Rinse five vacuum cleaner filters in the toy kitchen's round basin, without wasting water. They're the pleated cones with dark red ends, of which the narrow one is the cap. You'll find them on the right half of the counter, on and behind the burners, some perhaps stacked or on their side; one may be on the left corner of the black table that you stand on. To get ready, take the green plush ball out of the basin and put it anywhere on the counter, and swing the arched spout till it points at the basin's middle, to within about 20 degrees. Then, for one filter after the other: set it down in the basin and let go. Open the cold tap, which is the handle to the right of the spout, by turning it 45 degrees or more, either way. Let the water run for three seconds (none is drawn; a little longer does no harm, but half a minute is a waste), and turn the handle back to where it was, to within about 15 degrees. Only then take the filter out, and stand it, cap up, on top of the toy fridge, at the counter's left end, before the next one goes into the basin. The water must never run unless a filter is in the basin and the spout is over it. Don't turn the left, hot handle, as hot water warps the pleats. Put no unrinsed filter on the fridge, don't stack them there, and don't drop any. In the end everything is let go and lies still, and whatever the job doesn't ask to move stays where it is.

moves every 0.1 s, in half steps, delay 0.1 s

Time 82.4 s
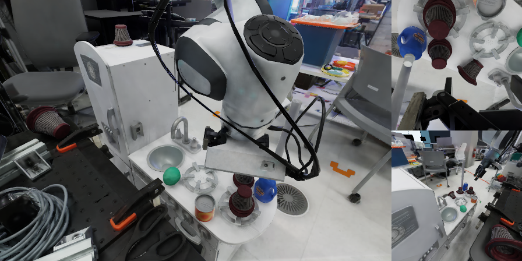C537 R526595344504591542401497515078e441453327

R559566475500504498500
R560574481
R560586485498504498500
R550576491
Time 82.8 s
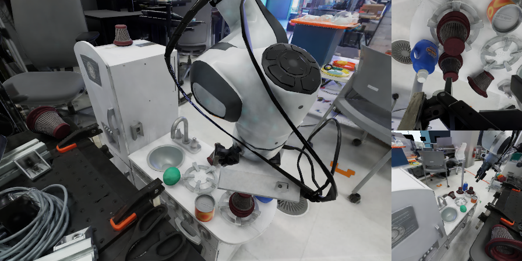C537 R532603338505592540401498516078e446461327

R544576501
R538572509502506500500
R534566515502506500500
R532560515502508500500
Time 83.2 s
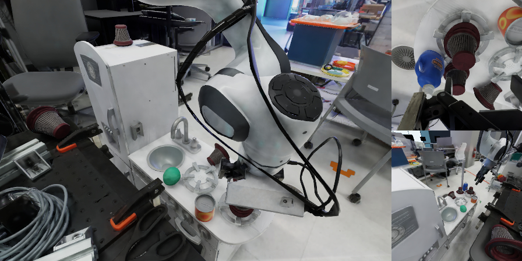C537 R536612337505592538401499515078e450470328

R530552513502508500500
R528544509502510498500
R528538509502510498500
R526534509502510498500
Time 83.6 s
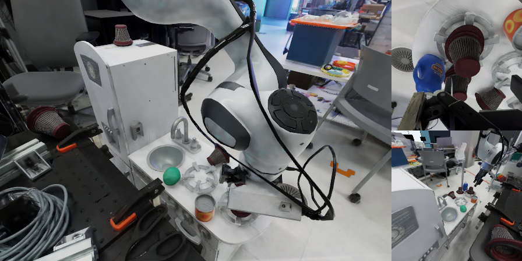C537 R537618338504593538401499514078e451476328

R524532509502510498500
R524532509500510498500
R524532507500510498500
R522528506500512498500
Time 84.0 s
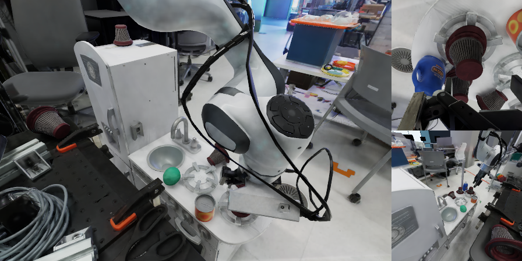C537 R538621339504593537401499514078e451479329

R522524504502510498500
R520518502502510498500
R520514502502510498500
R520514502502510498500
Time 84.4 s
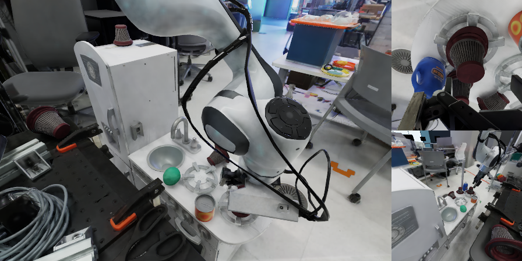C537 R538622340504593537401499514078e452480329

R520512502502510498500
R516512502502508500500
R510510500502506500500
R506506500
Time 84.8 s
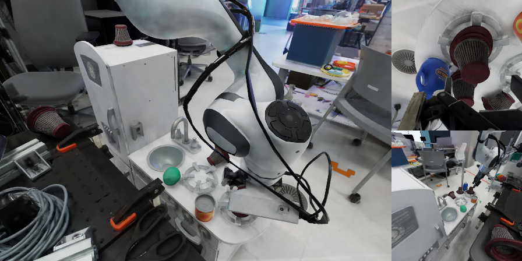C537 R540623340506593537402499517078e452481328

hold
hold
R498498502
R498498502
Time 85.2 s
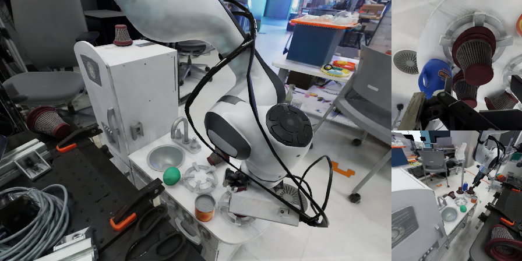C537 R541624340507592538402499519078e453482327

hold
R496498500
R496498500
R496498500
R496498500
R496498500
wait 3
R498498498
R498498496
R498498496
R498498496
R498498498
hold
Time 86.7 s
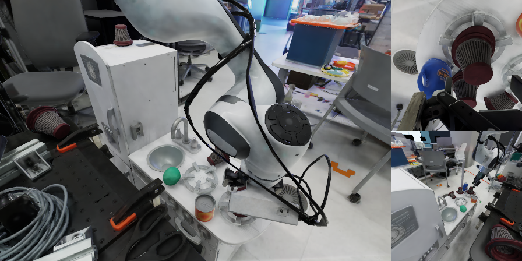C537 R540624340507592537402499519078e453482328

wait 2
R502516508
R502536514
R507556524
R511574532
R513570528500500498483
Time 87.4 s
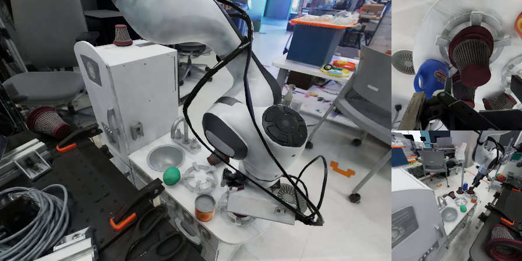C537 R539626342506593537402499518078e453484328

R514558518500500498483
R516538510502502498486
R518520506502502498495
R518510506502502498460
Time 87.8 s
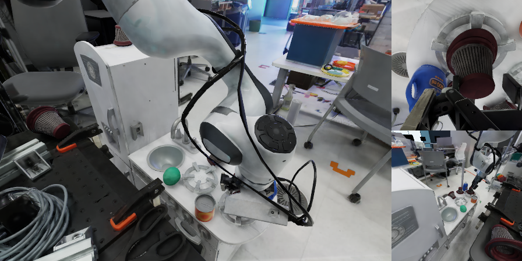C537 R539632344506593536402500518061e453489328

R516504506502502500460
R514502504504502500460
R514500504504500500460
R512498504502500500460
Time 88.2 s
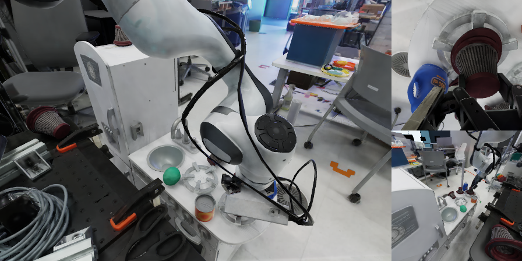C537 R540632344507593536402500519046e453490328

R512494504502500500460
R512488504502500500460e512490490
R512482504e510484492
R506462512
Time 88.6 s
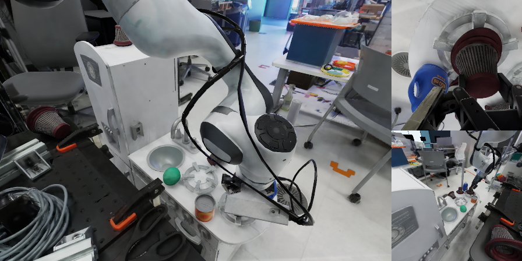C537 R540632344507593536402500519046e453489328

R500444518504496502490
R491422524504494502490
R481404530502492502490
R473394535502490504490
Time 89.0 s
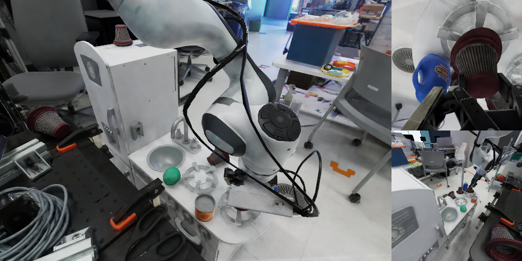C537 R541626346508593537402501518046e452485329

R467390537502488504490
R449402543502488506490
R433414547502486506490
R415446552502488506490
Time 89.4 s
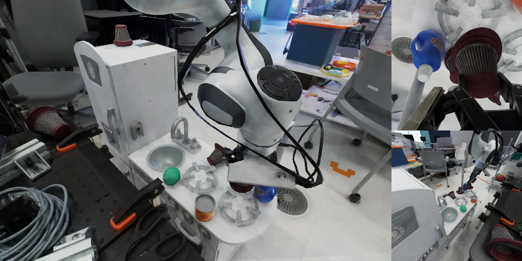C537 R538612353507593537401503513046e447474331

R407472552502488506490
R405492550500488506490
R431498534500490504490
R437502535502492502490
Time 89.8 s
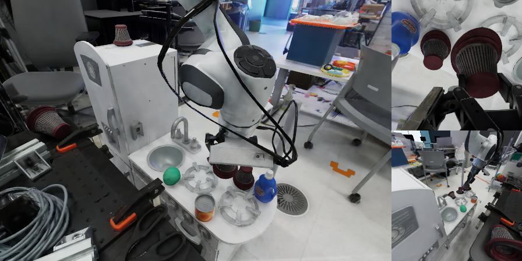C537 R527608360503593538400500508046e440467334

R441500539504492500490
R433500549504492498490
R449496543504492498490
R443496545504492496490
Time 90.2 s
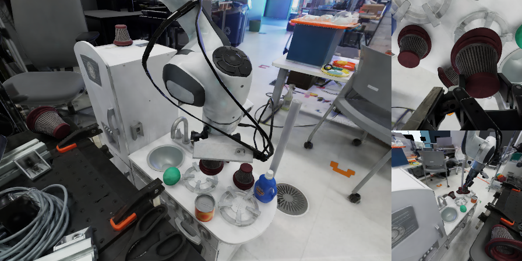C537 R515611366500593537400498504046e435466336

R441498547504490496490
R433500553506490498490
R447496543506492498490
R445498545506490498490e468490509
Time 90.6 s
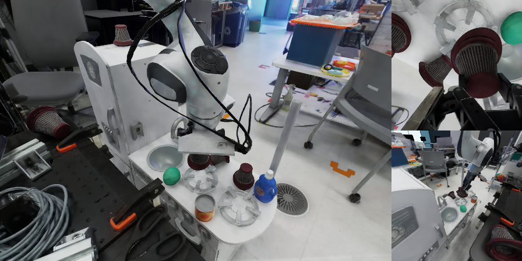C537 R505613373499593537400498500046e430465338

R443498545504490496490e466492511
R435500551504490496490
R449498543504490496490
R447504547504490498490
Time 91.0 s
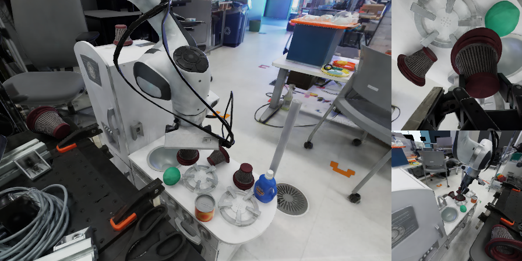C537 R497614378498593537400499497046e425465340

R447510549504490498490
R443516553506490498490
R459514545506492496490
R463526549504490496490
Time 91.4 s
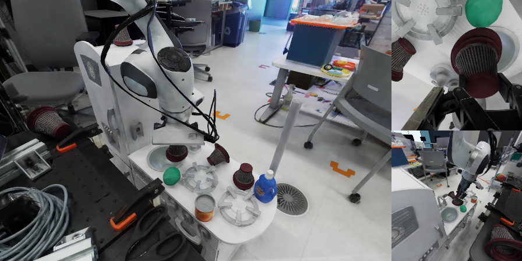C537 R485616385495593537400498493046e420466342

R467540553504490496490
R465554561504488496490
R477552551504490496490
R485566550504492494490
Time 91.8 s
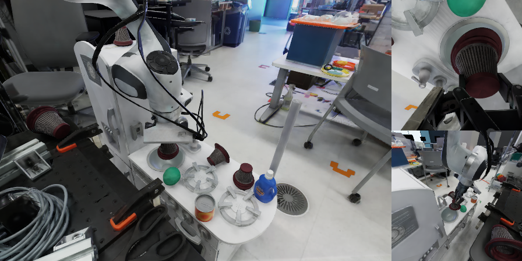C537 R477620391493593537401497489046e417468343

R491576550504492494490
R495574548504492494490
R501582544504494496490
R507588542504494496490
